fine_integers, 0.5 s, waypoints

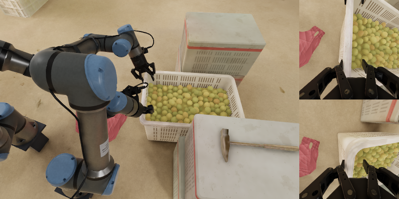R 609 -192 283, -4 -48 -88, 51 -76 39, 56. L 418 -307 285, 49 -10 -87, 52 -77 38, 56. Camera 42 -585 1073, 48 32 -82, 56 -83 0
60901,-19249,28291,25668,6962,-2299,5595,41789,-30671,28523,26543,9133,6489,5612

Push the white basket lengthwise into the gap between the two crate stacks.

61268,-19566,28058,25629,6905,-2134,5640,41787,-30582,28256,26183,9223,6731,5621
